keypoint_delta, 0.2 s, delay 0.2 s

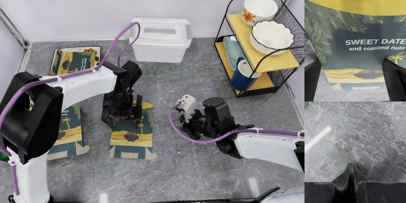R 104 688 279, -61 64 46, 61 0 79, 0. L -108 691 294, 0 100 -2, 100 0 -3, 85. Camera 707, 0 87 49, 100 1 0

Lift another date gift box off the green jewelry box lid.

R500501500502502498502502498 L551500500510494503520507502
